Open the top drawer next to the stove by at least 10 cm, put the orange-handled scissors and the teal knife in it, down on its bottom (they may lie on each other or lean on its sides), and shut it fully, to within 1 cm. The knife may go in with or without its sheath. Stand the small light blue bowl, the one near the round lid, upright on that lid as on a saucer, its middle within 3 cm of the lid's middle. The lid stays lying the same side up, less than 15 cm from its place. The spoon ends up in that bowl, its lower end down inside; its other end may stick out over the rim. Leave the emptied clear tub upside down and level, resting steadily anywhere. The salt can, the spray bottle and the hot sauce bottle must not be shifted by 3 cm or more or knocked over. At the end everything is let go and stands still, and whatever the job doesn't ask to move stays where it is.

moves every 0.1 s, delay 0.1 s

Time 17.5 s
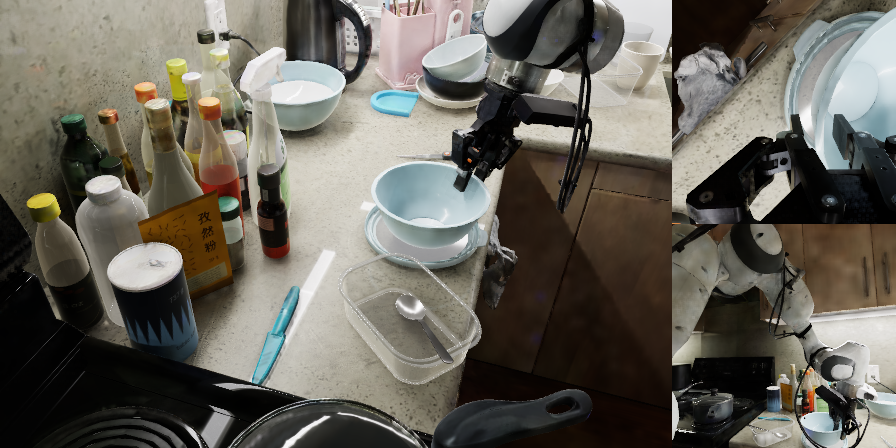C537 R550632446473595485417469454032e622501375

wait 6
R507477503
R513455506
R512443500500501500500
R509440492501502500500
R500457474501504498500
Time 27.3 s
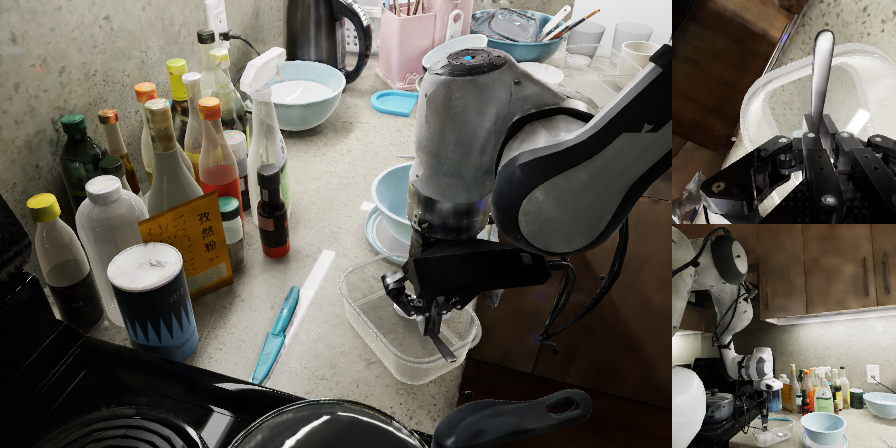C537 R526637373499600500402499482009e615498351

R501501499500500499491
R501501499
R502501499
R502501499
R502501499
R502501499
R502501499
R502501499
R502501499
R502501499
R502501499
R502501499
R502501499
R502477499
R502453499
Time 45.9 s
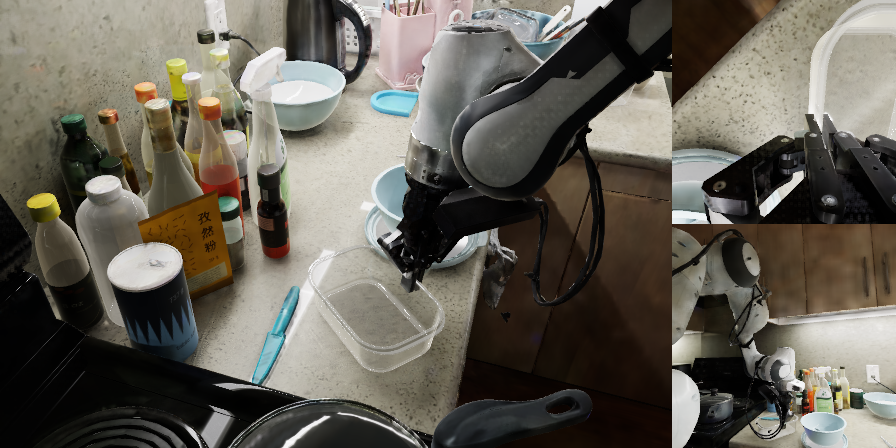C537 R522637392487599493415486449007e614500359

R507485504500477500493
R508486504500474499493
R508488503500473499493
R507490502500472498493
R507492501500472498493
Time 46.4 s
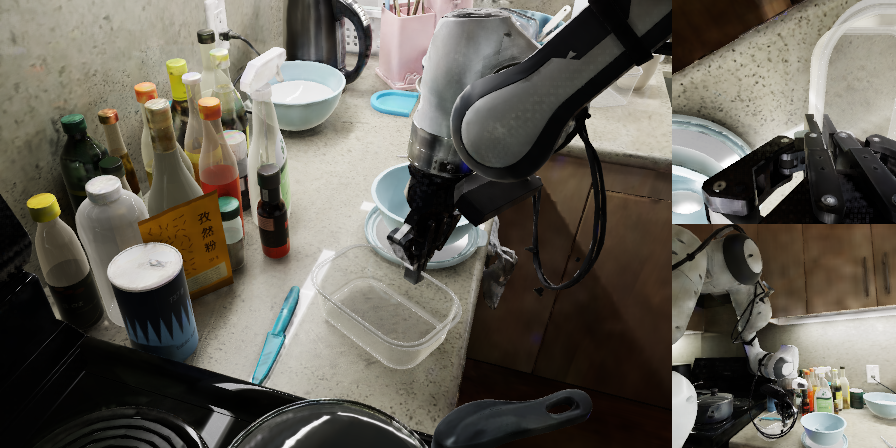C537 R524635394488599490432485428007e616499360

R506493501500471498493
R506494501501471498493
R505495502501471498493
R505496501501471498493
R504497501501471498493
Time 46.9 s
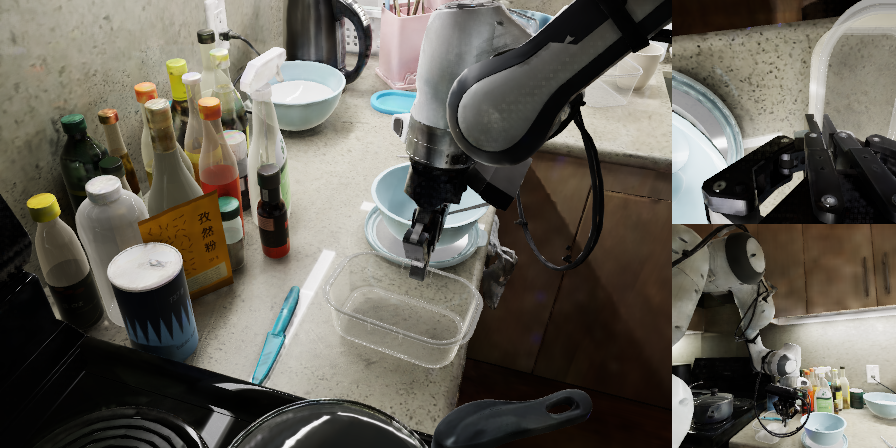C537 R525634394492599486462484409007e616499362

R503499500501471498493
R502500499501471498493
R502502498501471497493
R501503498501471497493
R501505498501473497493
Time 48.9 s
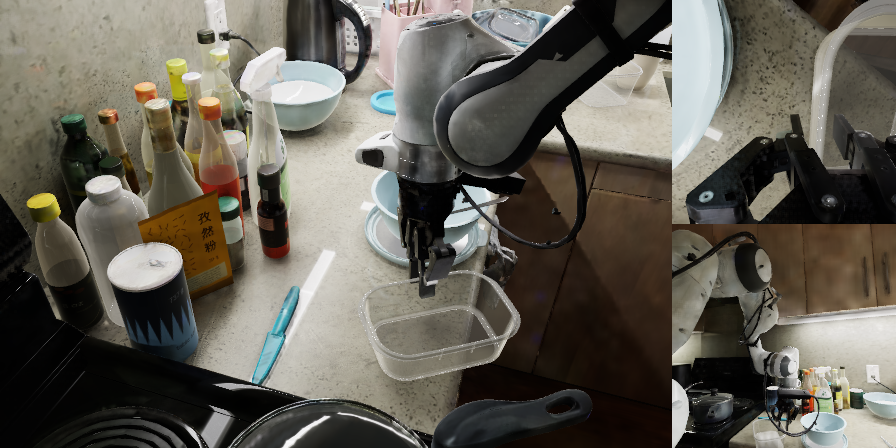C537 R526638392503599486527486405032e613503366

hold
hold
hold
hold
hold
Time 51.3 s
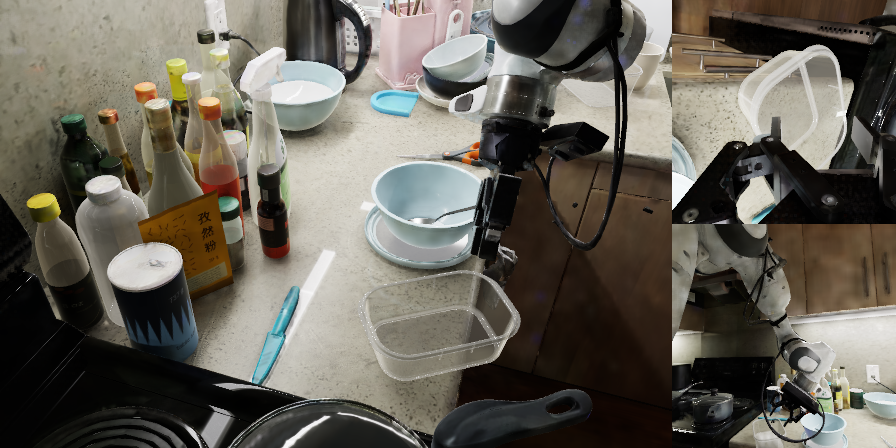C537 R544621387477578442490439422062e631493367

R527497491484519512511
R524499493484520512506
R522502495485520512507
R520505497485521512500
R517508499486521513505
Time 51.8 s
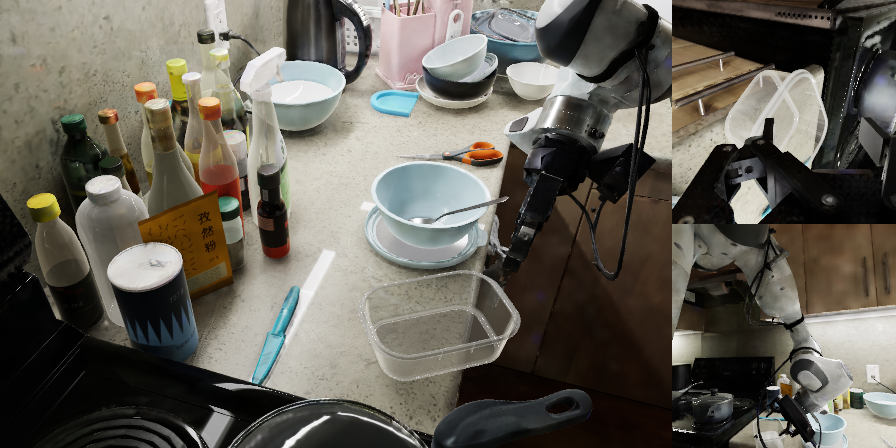C537 R552621384455559433481421442074e635492369

R514513501486522513500
R512518503487522514505
R510522505487523514500
R509524507488523514505
R509526508488524513500
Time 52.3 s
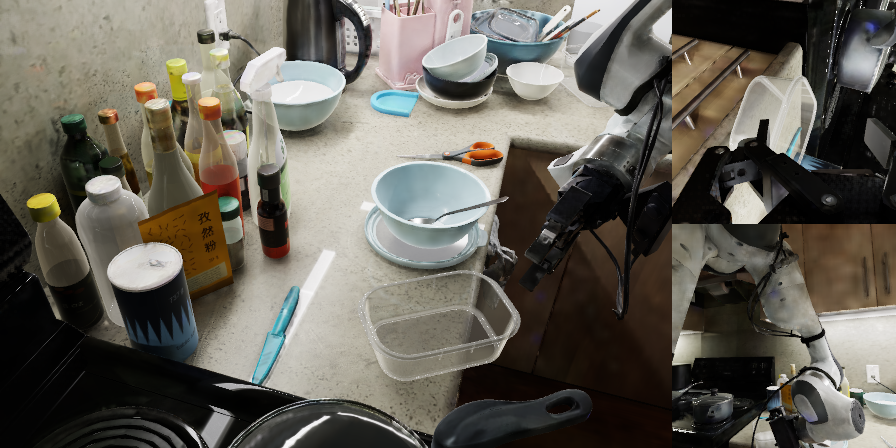C537 R556625382431537438482408464080e636495376

R509527508488524513505
R509527509488523512500
R508522508493518509500
R507522508494517507500
R505520508494516507500
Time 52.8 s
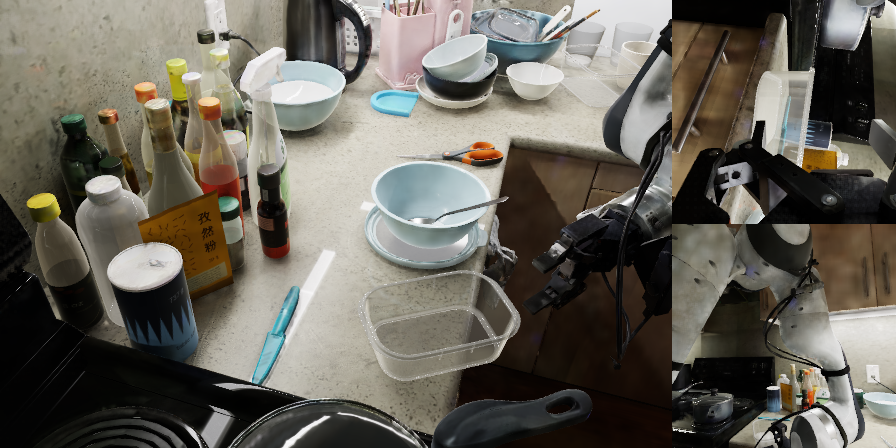C537 R559631383414516451490402485086e634504390

R504518507495516506500
R505516506497513504500
R503516505497513503500
R501515505497513503500
R499515504497513504500
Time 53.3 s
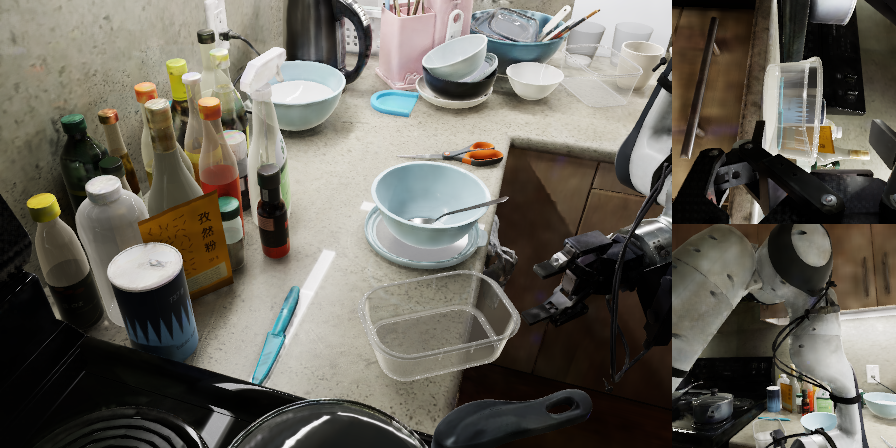C537 R559635384408505462496400496086e633512398

R499517503496513504500
R500516503498511503500
R501515504500509501500
R502513505502507499500
R502510505503505498500
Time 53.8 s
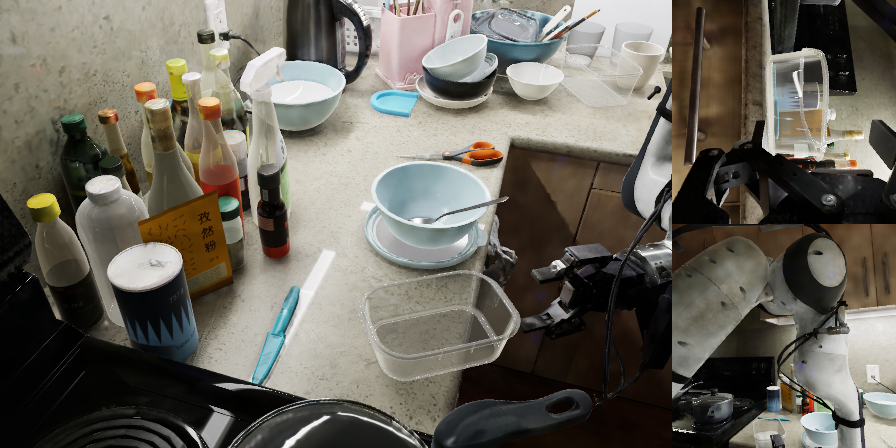C537 R558637384405497470502400502086e632519404

R502508504503504498500
R502507504503504498500
R503507502502503498500
R503507500502502498500
R503506498
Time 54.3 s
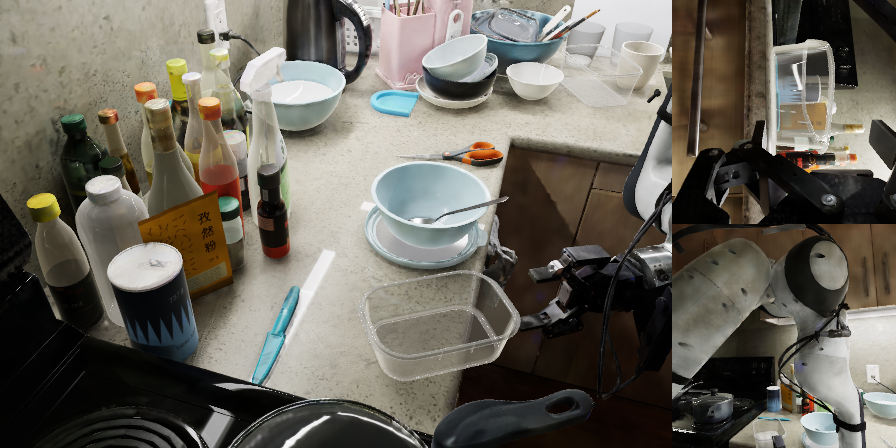C537 R557638385404498474502400501086e632520404

R503504499
R502503499
R502501500
hold
hold
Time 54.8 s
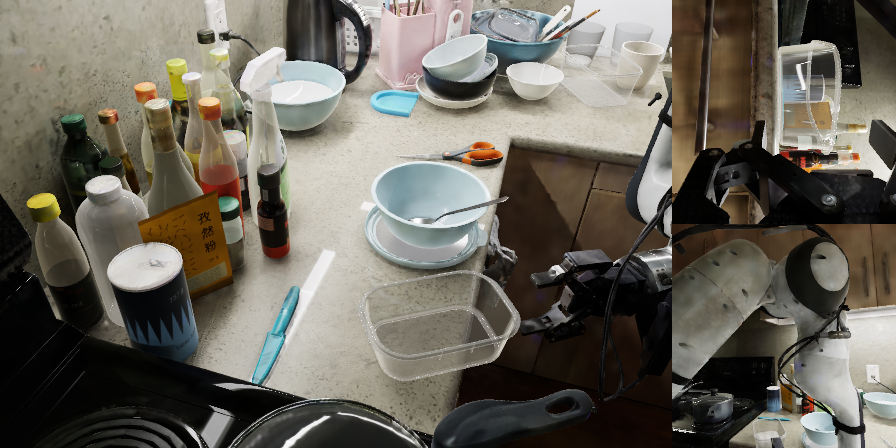C537 R558639385403499474501400500086e632520404

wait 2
R490499497
R481500495
R479500494
R476501491
R476501491
R477502492
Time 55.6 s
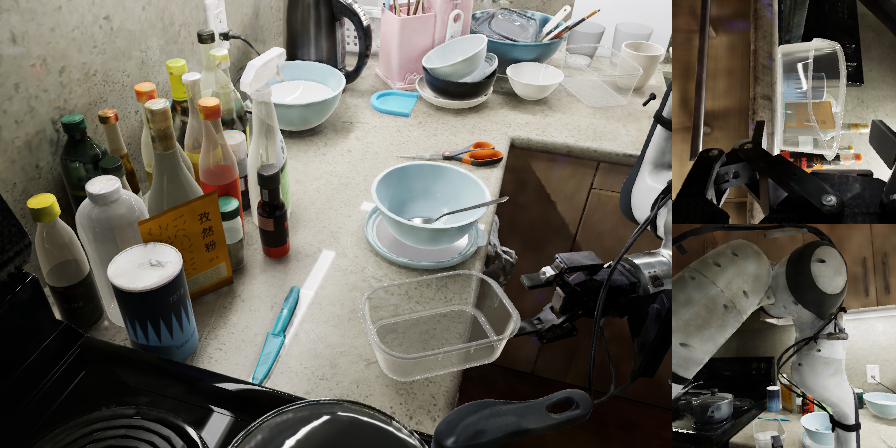C537 R554639384403499476501400500086e631520404

R479502493
R482503495
R484503496
R485503496
R484503495
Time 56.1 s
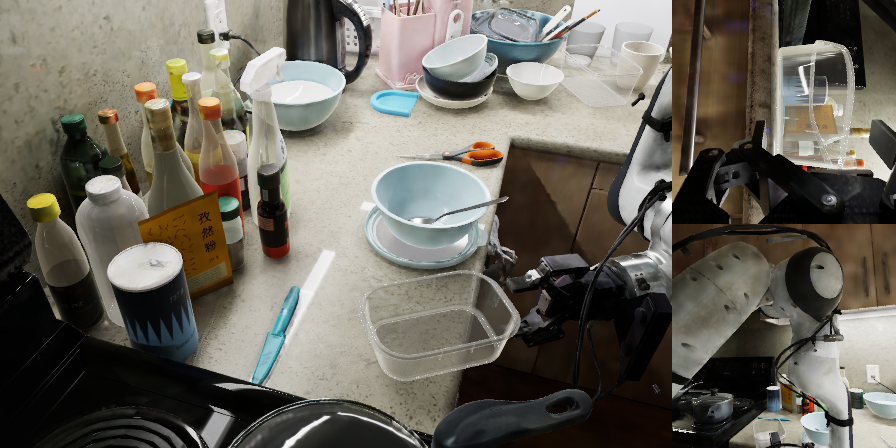C537 R549639382403500475501400499086e628520403

R483503495
R485503495
R488503496
R491504497
R492504498
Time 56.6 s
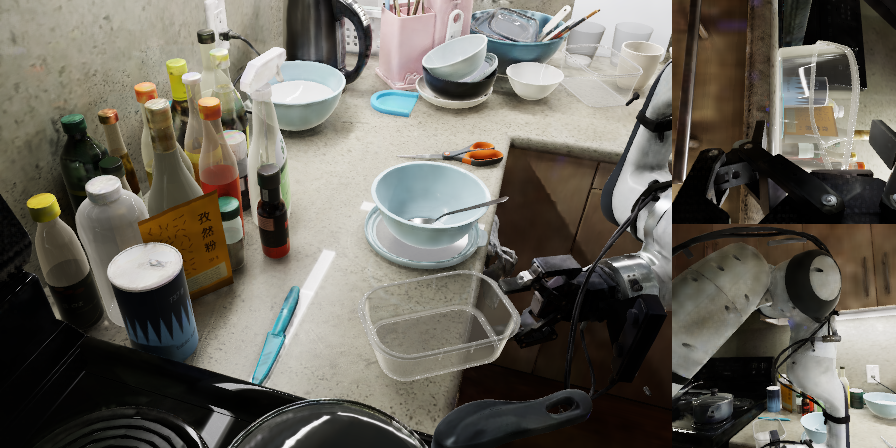C537 R547639382403500475501400499086e627520402

R493504498
R495503498498500500460
R497502499498500500460
R499501500498500500460
R500500501499500500460
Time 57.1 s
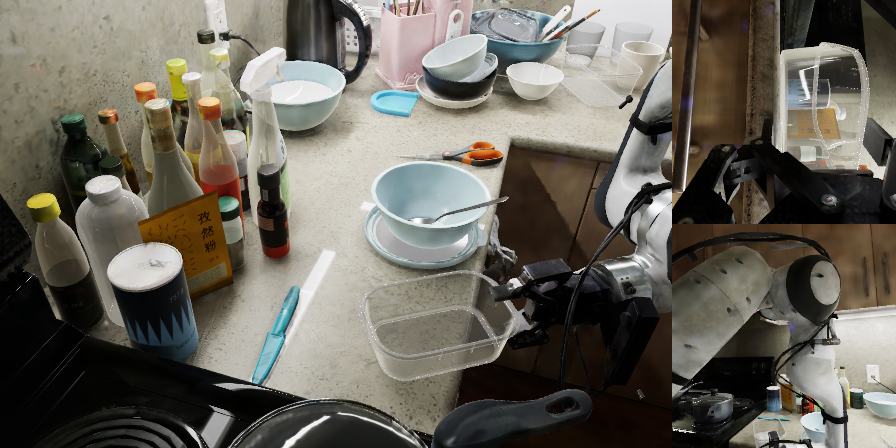C537 R545640381403500474501400499070e626521402

R501499501500500500460
R501499501500500500460
R501498500500500500460
R501498500500500500460
R501498500
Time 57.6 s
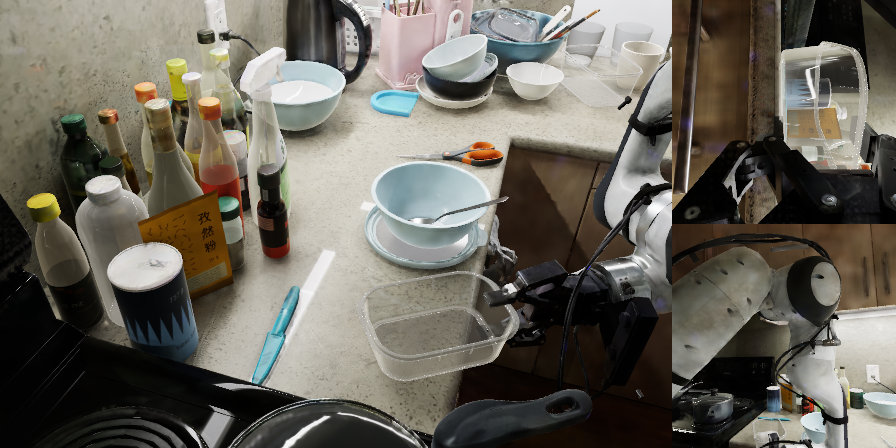C537 R545640381403500474500400500059e626521402

R501498500
R501498500
R501498500
R501498500
R501498500
R501498500
R501498500
R501498500
R501498500
R501498500
R501499500
R501499500
R501499500
R501499500
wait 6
R501486501
R501472500
R500458500492500498490
R500449500485500496490
R499455499479501494490
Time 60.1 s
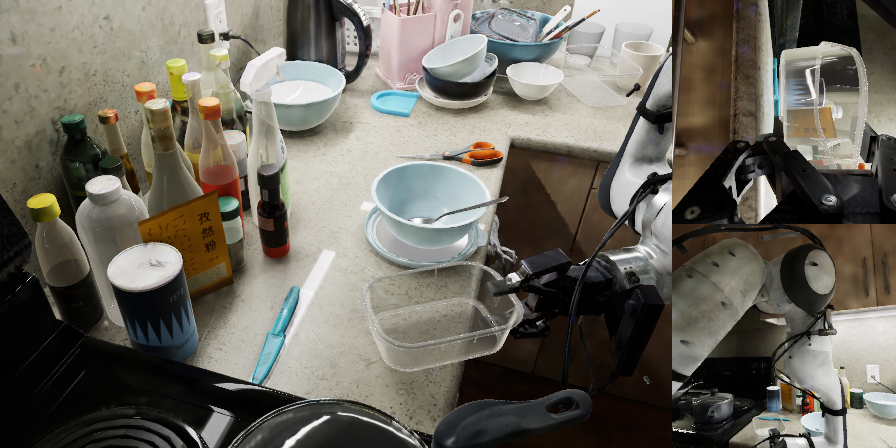C537 R545634381403499474500400504059e628516399

R500465498476501493490
R500480498461501489490
R500491498447501485490
R499498500436501482490
R498500501431501481490
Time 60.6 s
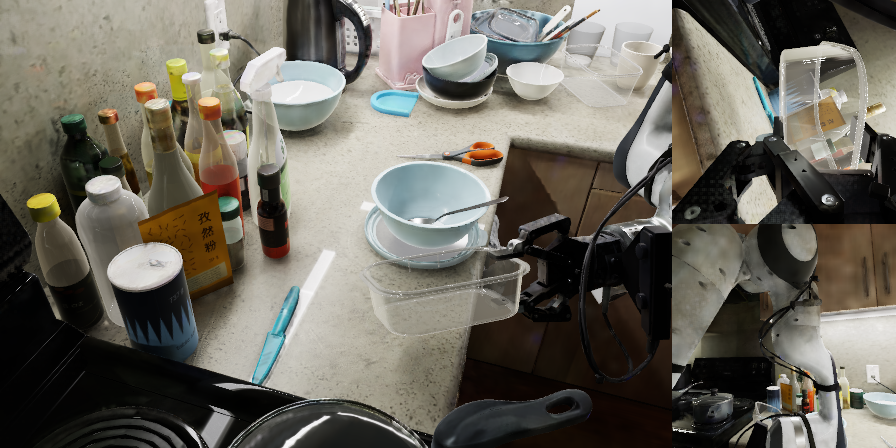C537 R546623381403500474488413548059e632506391

R497500501429501481490
R496500500428500481490
R496500499427500481490
R496500499426500481490
R497500499425500481490
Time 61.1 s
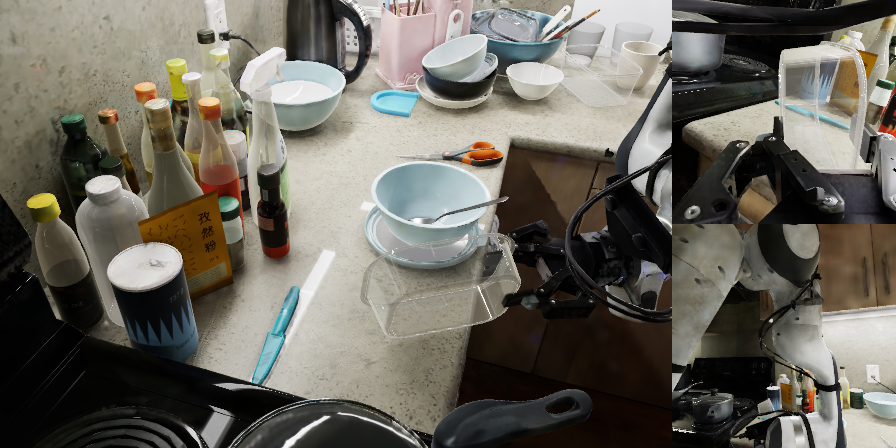C537 R546624381403501475475488596059e634506392

R497500499424500481490
R497500499423499481490
R497501498423499481490
R497501497422499481490
R497501497421499481490
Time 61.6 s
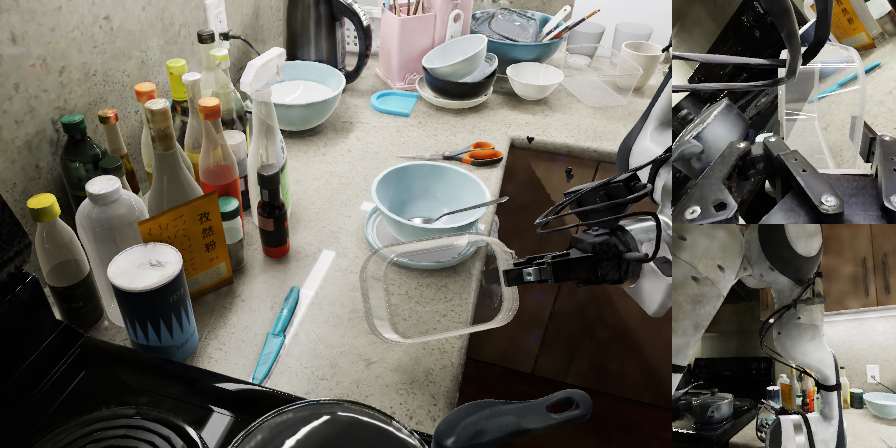C537 R546623382403501476485573567059e636505393

R497509497435498484490
R497517497448498488490
R496526497468498494490
R494531498483499498490
R493528499491499500490
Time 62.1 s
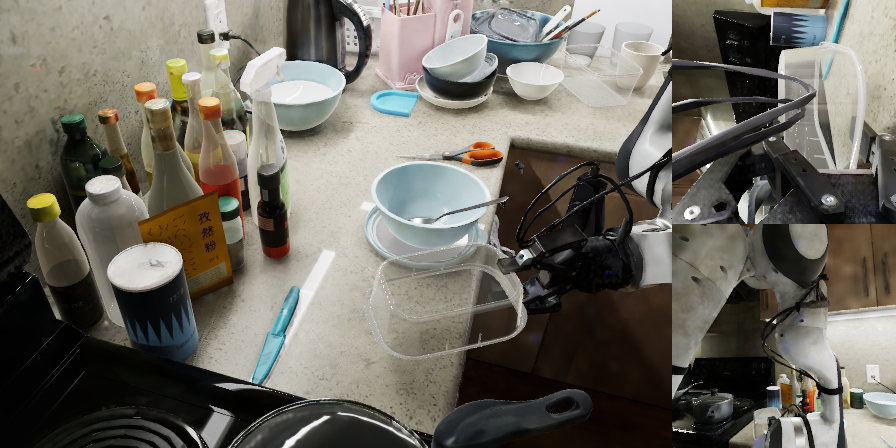C537 R546626381403503475501600506059e637507395

R494527500495499501490
R494525501497498502490
R494522501499498502490
R494519501500498502490
R495518500501498502490
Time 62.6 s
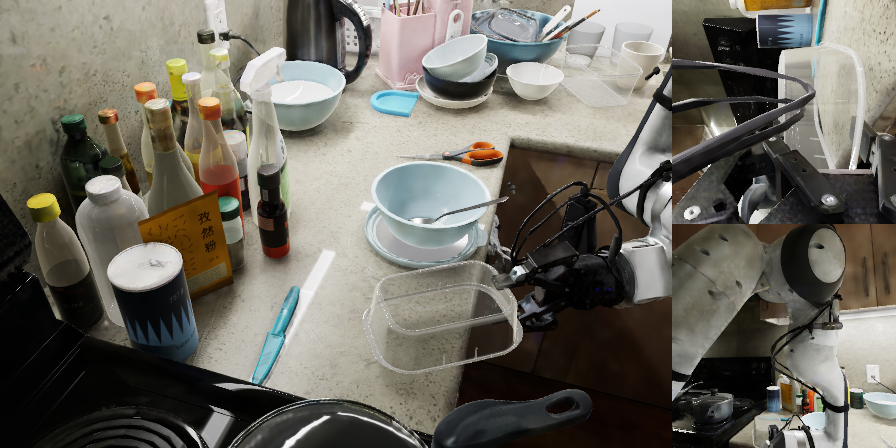C537 R546633381403502476503600499059e636514402

R495517498501498503490
R495517497502498503490
R495517497502498503490
R495517497502498503490
R495514497502497503490
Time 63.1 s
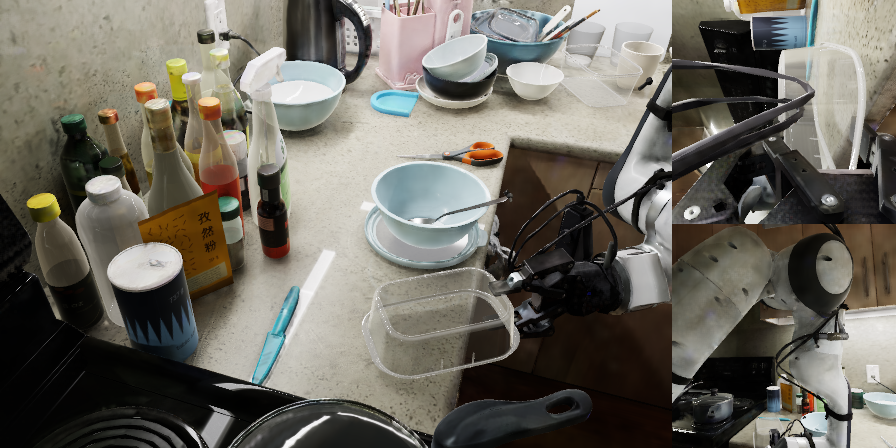C537 R546637382403502476503600498059e635518404

R495511496502497503490
R495509496502498503490
R495508496502498502490
R495507496503498502490
R495507496503498502490
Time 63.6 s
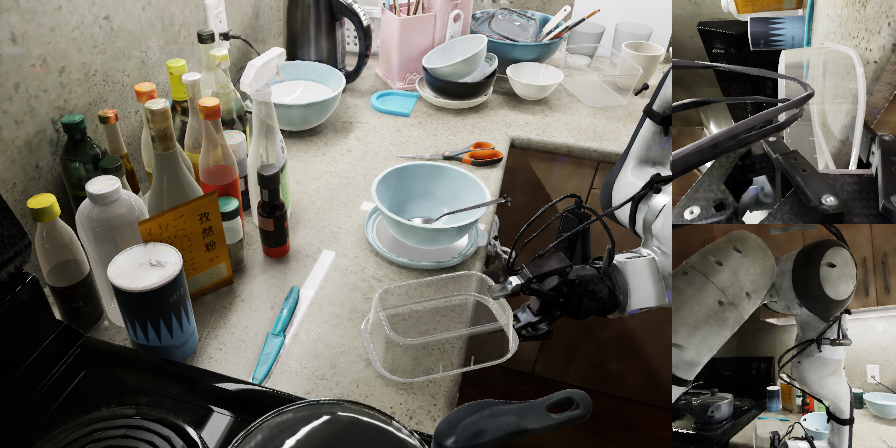C537 R546638382403502476502600498059e635520406

R496507496502498502519
R497505497501498502519
R498503498500499501519
R500501500500500501513
R501499501500500500505
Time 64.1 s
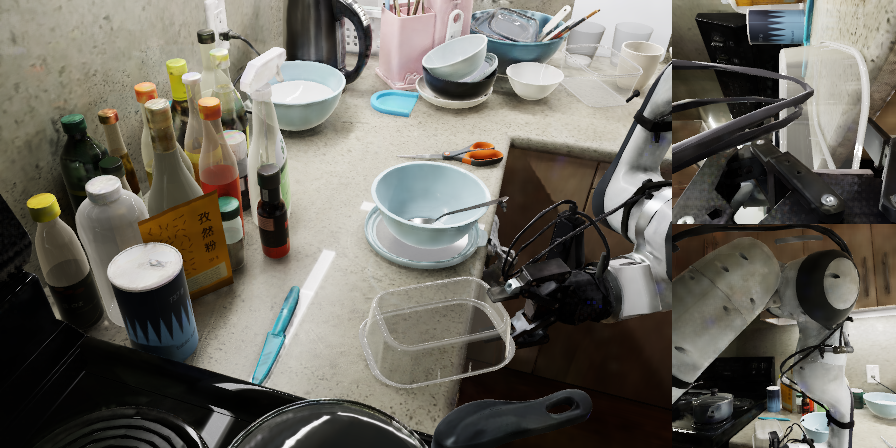C537 R545640381404501474501600500075e634522407

R501498501
R501497501
R501497500
R501497500
R501497500
R501497500
R501497500
R501498500
R501498500
R501498500
R501498499
R501498499
hold
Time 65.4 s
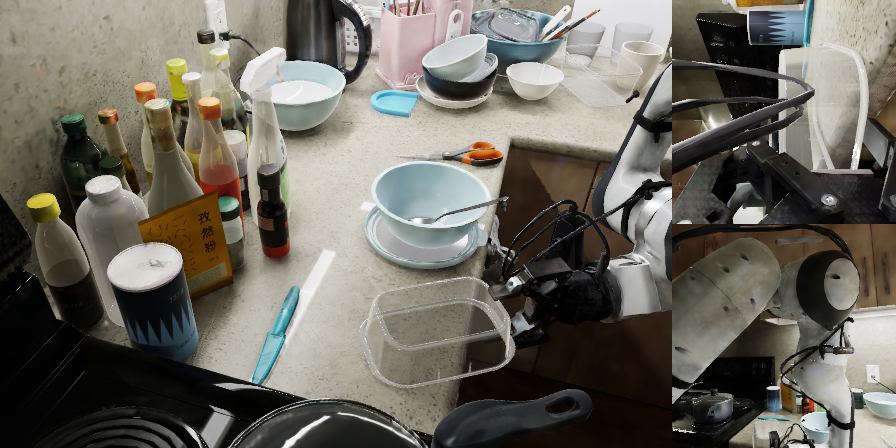C537 R545640381403501474500600501078e634523407

hold
hold
hold
hold
hold
R511501504
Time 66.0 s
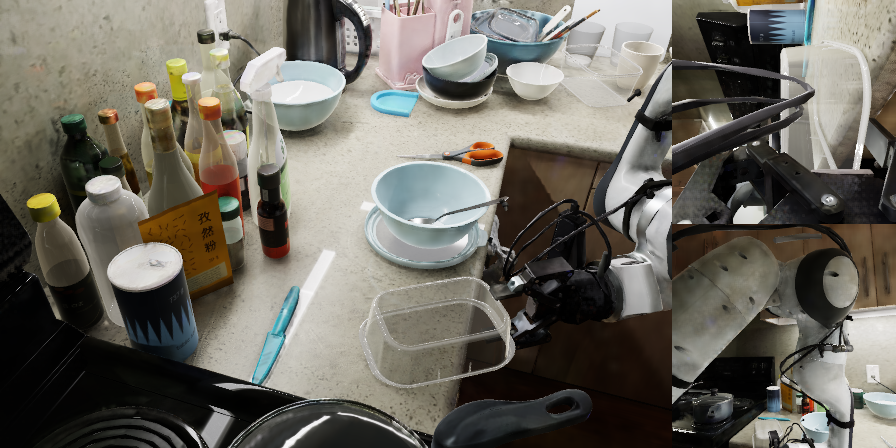C537 R545640381404501474501600501078e634522407

R524501507
R532498509
R536495511
R526494509521502507487
R515494506543501513487
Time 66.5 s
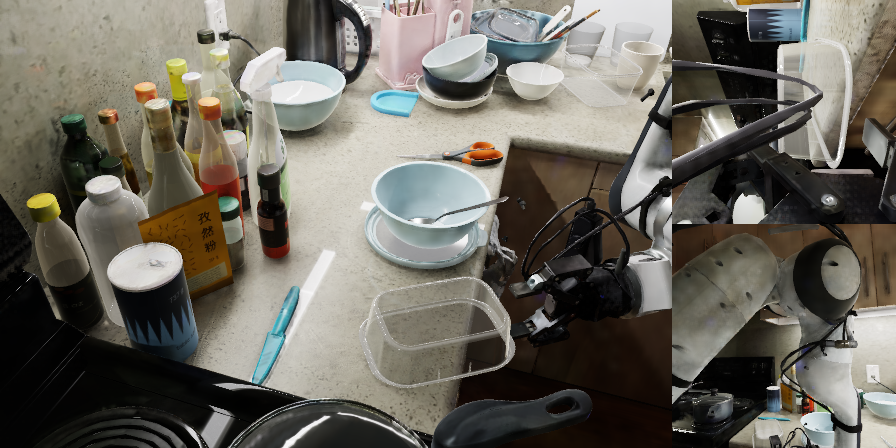C537 R553640383404501473501600502077e636521407

R506496502561501518475
R502497498570500519484
R501499497573500520473
R501500497575500520480
R500501498575500520475
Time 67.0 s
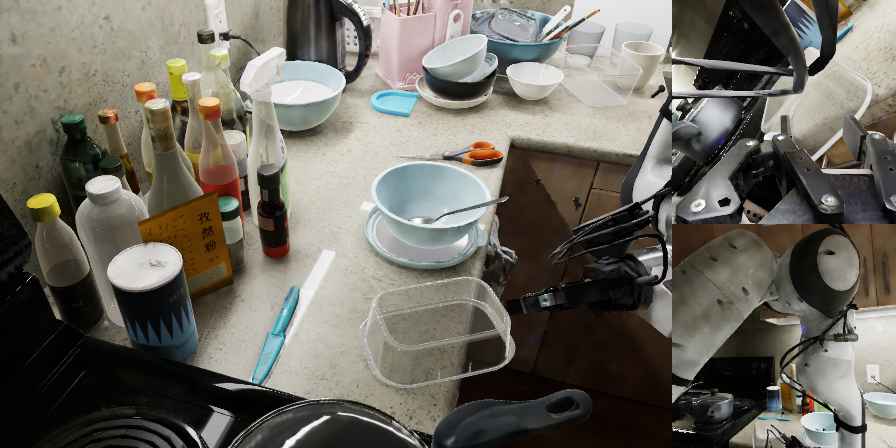C537 R556639384403500474482570569044e637520406

R500501499576501520485
R500501500576501520473
R499502501576502520480
R499502501576502520479
R499502502575503520488
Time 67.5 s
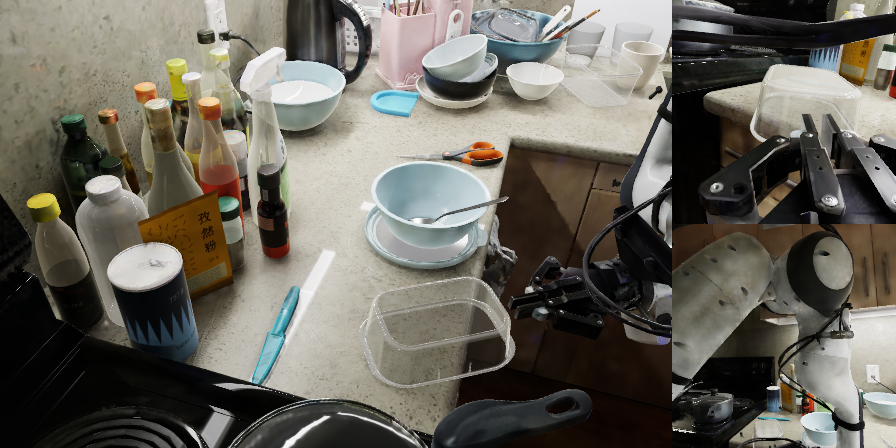C537 R556638383404500473473480594011e635519405

R499503502575503521491
R499503502575503520500
R499504502576503520500
R498504502576503520500
R486503499554503514500
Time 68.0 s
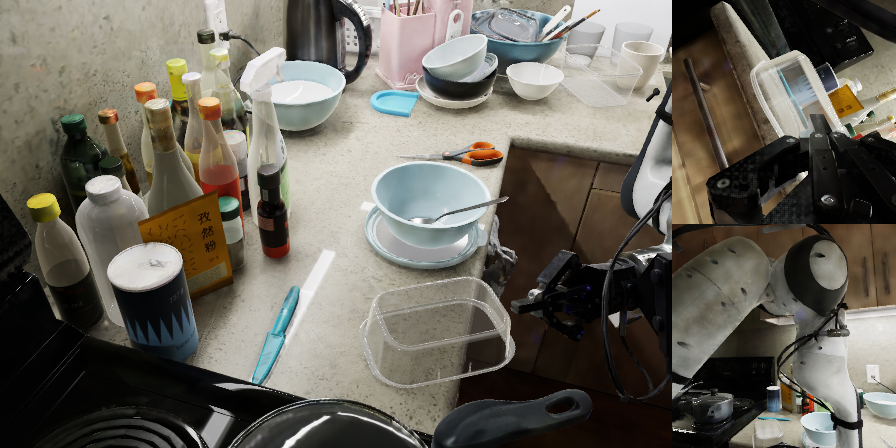C537 R556638383404499472490407537000e632519404

R475503496532503508500
R465502492516503504500
R459502490509502502500
R459504490506502500500
R463506493505501499500
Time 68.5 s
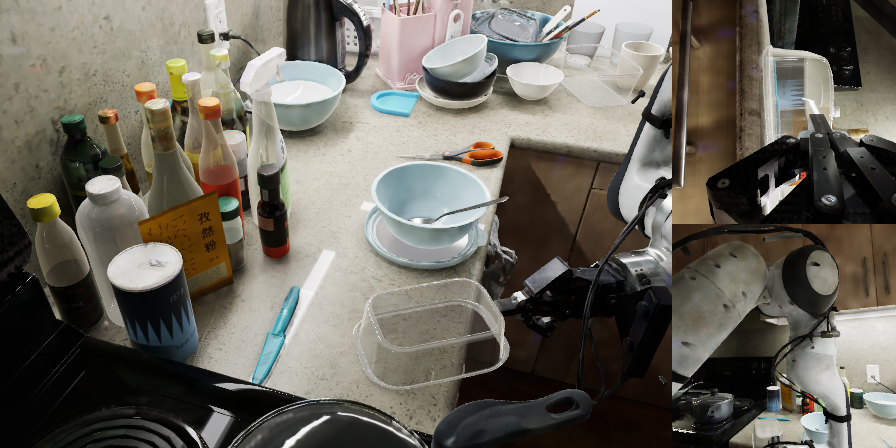C537 R548636381404497474502400504000e627519401

R469509495504502498500
R479510499504502498500
R483511500503502498500
R485512501503502497500
R484512501502503497500
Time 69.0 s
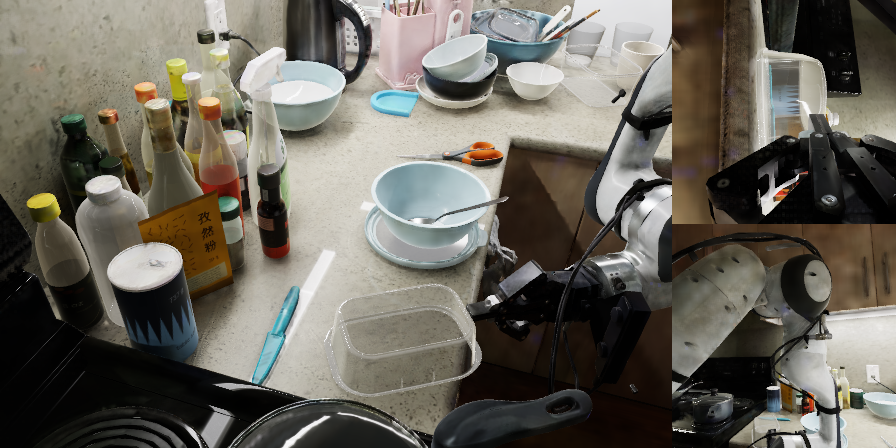C537 R539635378404497473503400502000e623519398

R483512499502502497500
R483512498502502497500
R484512499502502497500
R484513499502502497500
R487513500502502497500
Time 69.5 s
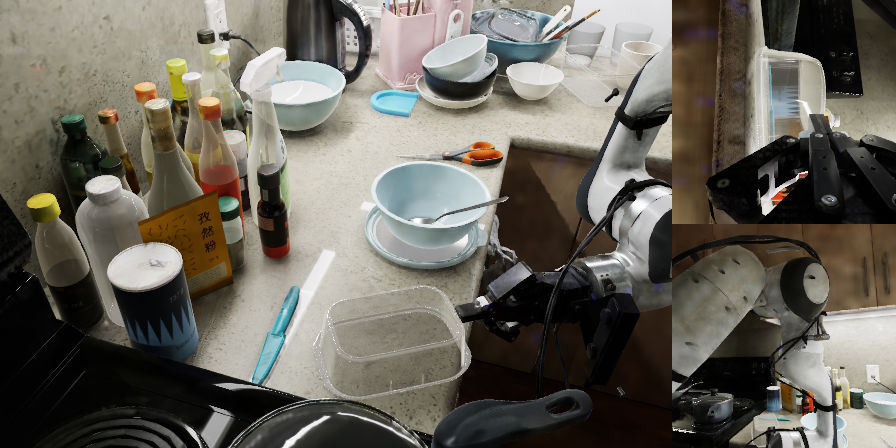C537 R536635377404497473503400501000e622519397

R490513501501502497500
R492513502501502497500
R493513503501503497500
R493513503501503497500
R493513503501503497500
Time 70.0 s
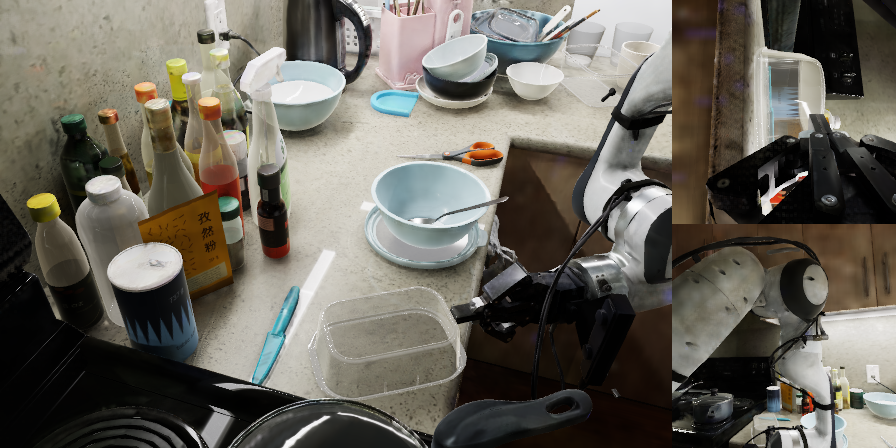C537 R534635377404497473502400501000e621519397

R494511501
R496509501
R499507501
R500505501
R501502502
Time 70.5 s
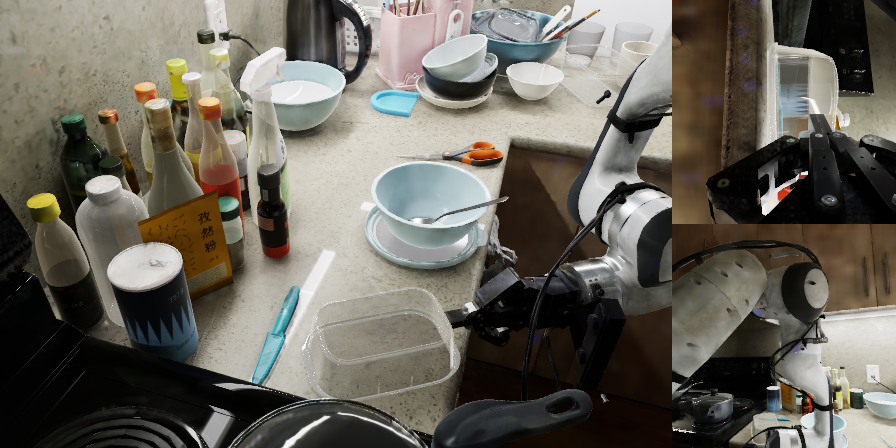C537 R532638377403500474500400501000e621520397

R501500502
R501498502
R501497501
R501497500
R501498499
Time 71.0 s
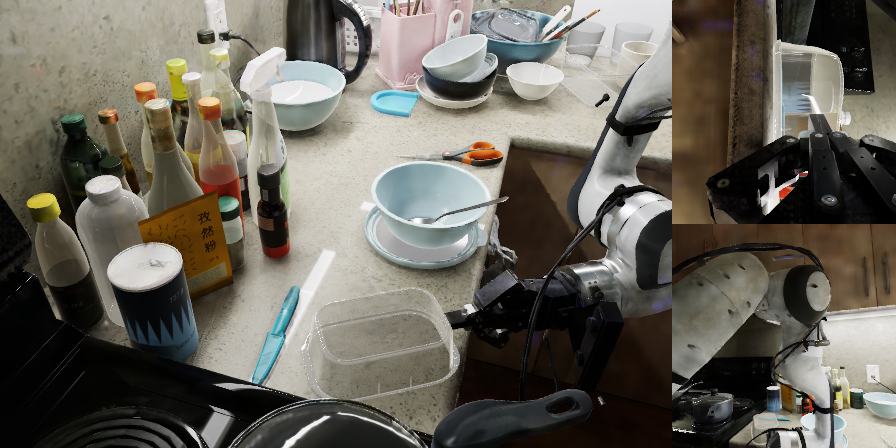C537 R532639378403500475500400500000e621521398

R501498499
R501498499
R501498499
R501498499
R501498499
R501498499
R502498499
R502498499
R501498499
R501498500
R501498500
R501498500
R515498504500499499514
R530499508499499498508
R543499511499499497505
R537498511
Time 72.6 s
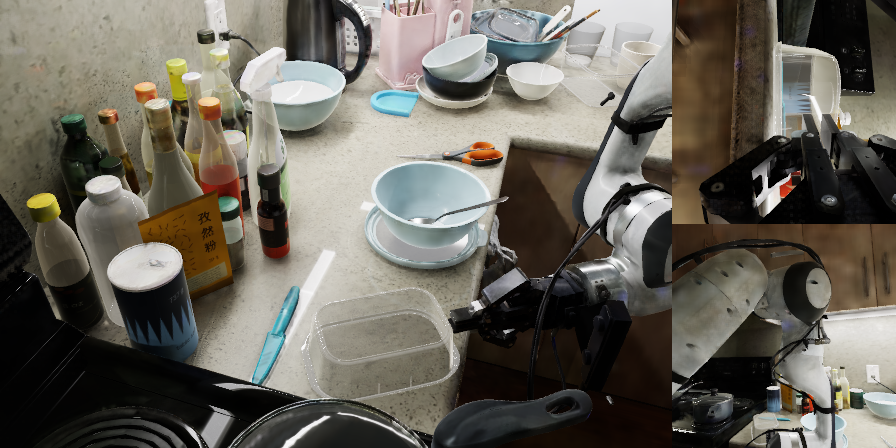C537 R536639378403501475499400500009e622520398

R538504509497500495508
R537510506495499493509
R527524498493497488516
R516536493492497483509
R506535492492497484507
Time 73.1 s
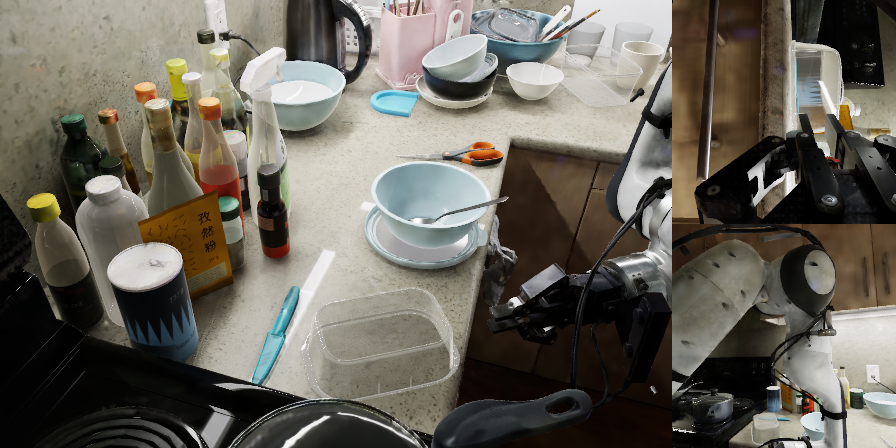C537 R550643381403509476490400502022e626518400

R498540488492497483509
R492546487492497482509
R489547489492498482508
R481549487493498485500
R476549487494499488500
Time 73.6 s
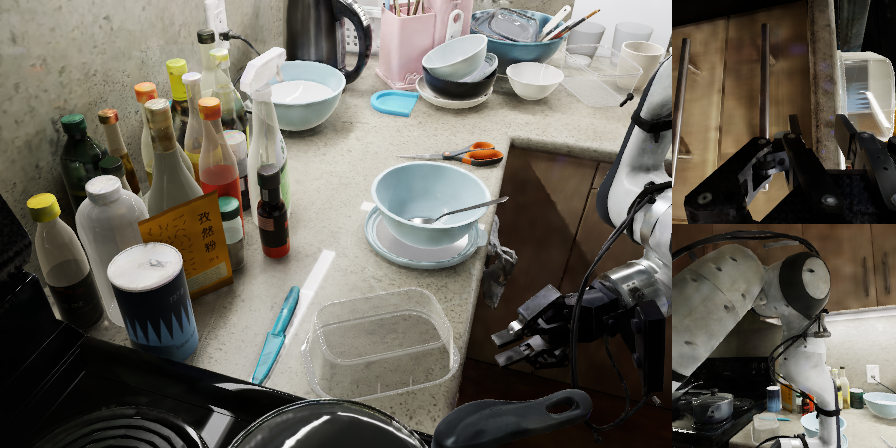C537 R551654377408525471471405509035e623519398

R478542490495500491500
R476537491496500495500
R476532493497501498500
R476528495498501500500
R477526495
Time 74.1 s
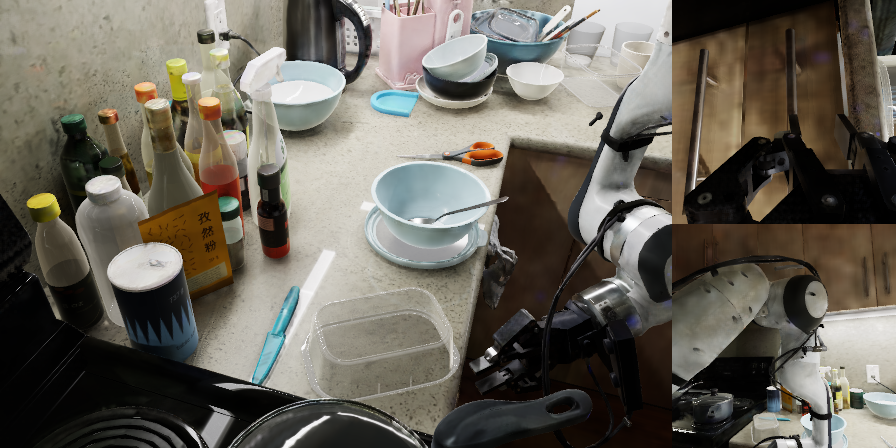C537 R544663373410529469466407511035e616524398

R482523496500501500500
R484521496
R486519496
R486518496501501500500
R486517496
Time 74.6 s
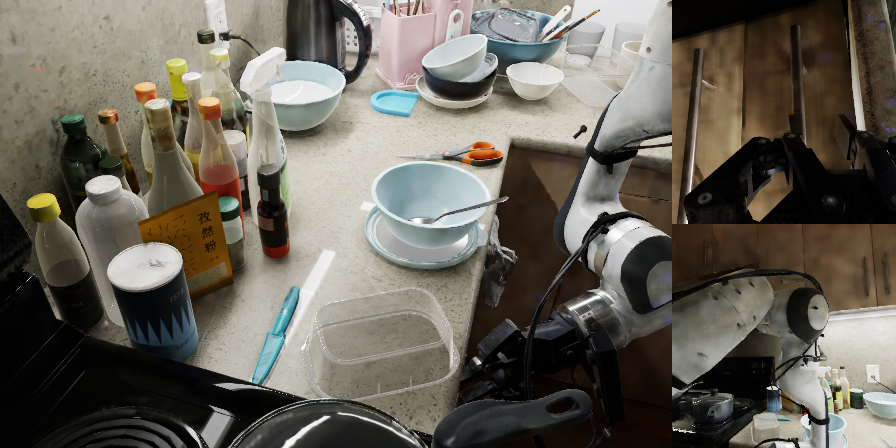C537 R539666371409528469467406512035e613529398

R486517496
R486517496500501500500
R488516497
R490515498
R493514499501501500465
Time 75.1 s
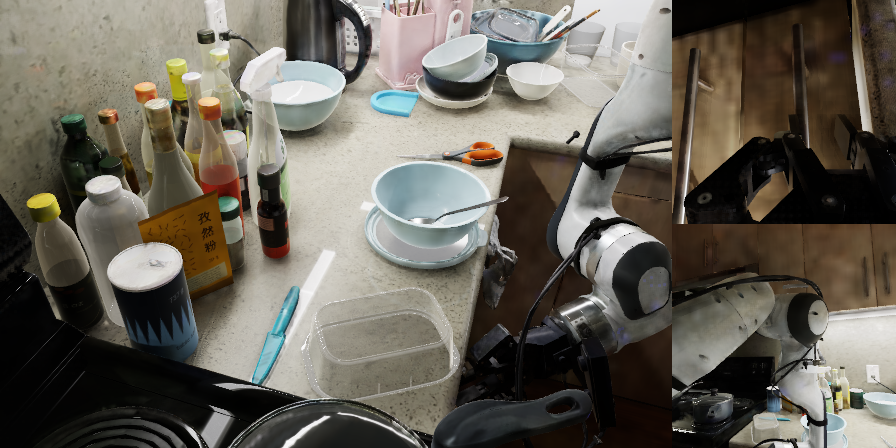C537 R537667370409527469468406511035e612531398

R494513499501501500465
R496512498500500500468
R495507499500500500477
R495502501500500501486
R496501501500500500488
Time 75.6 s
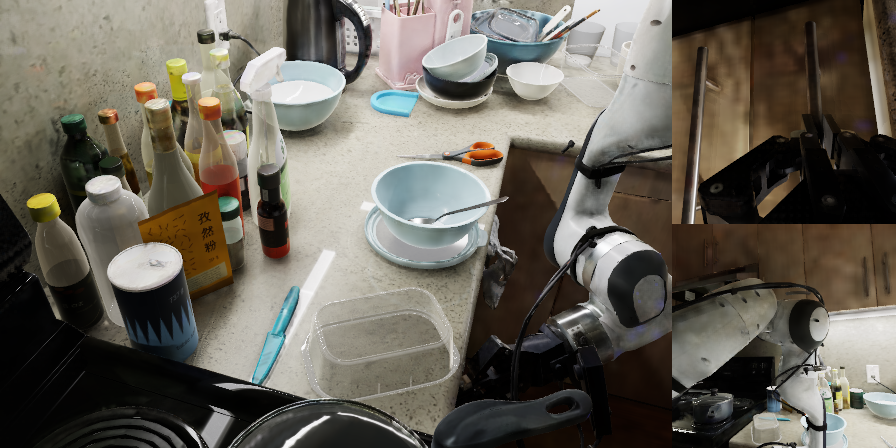C537 R536670370409527470468406511013e611533399

R496501501500500500488
R496501501500500500488
R496501501
R496501501
R496501501
R496501501
R496501501
R496501501
R496501501
R496501501
R496501501
R496501501
R496501501
R496501501
R510501496498500495490
R524500492497500490490
R526500491496500489490
R541500486495500484490
R553499482493499479490
R550499483494499480490
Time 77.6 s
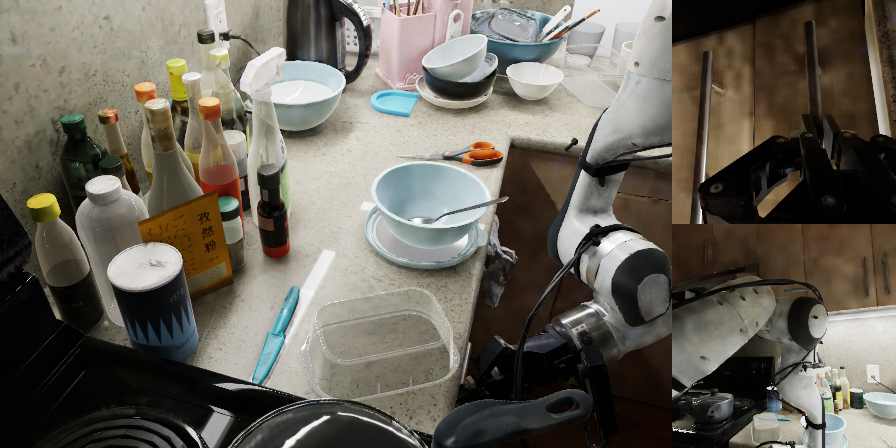C537 R539670369410531470464408513013e611531398

R556499481493499476490
R560499480492500473490
R565500478491501470490
R570500476491501467490
R573500475491501466490
